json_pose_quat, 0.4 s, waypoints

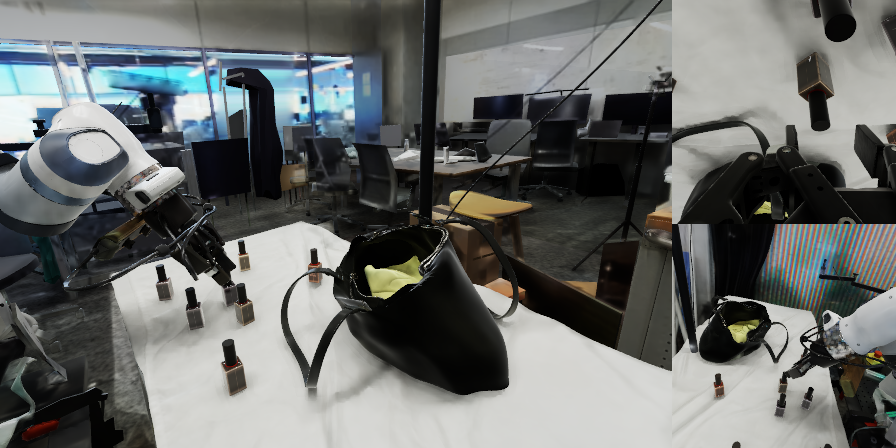R 450 126 110, 47 -27 -84, 50 87 0, 47. Camera 322 -469 389, 50 80 -32, 84 -55 -5
{"arm": {"position": [0.450, 0.126, 0.110], "rotation": [0.276, 0.246, 0.926, -0.073], "gripper": 0.047}}

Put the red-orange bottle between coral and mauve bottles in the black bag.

{"arm": {"position": [0.470, 0.116, 0.067], "rotation": [0.284, 0.246, 0.924, -0.075], "gripper": 0.046}}
